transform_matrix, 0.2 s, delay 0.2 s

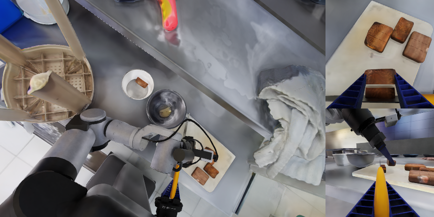R 151 -122 34, 91 35 21, 36 -93 0, 19. L 301 -114 57, 24 -59 -77, -93 -37 0, 54. Camera 213 147 760, 24 -5 -97, 56 -81 18
right matrix: -0.195 0.357 0.914 0.151 -0.075 -0.934 0.349 -0.122 0.978 -0.001 0.209 0.034; gripper: 0.019
left matrix: 0.289 -0.928 0.237 0.301 -0.714 -0.374 -0.592 -0.114 0.638 0.001 -0.770 0.057; gripper: 0.054

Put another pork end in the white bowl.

right matrix: -0.196 0.358 0.913 0.151 -0.076 -0.934 0.350 -0.122 0.978 -0.001 0.210 0.034; gripper: 0.000
left matrix: 0.287 -0.927 0.243 0.303 -0.706 -0.376 -0.600 -0.116 0.648 0.001 -0.762 0.076; gripper: 0.051
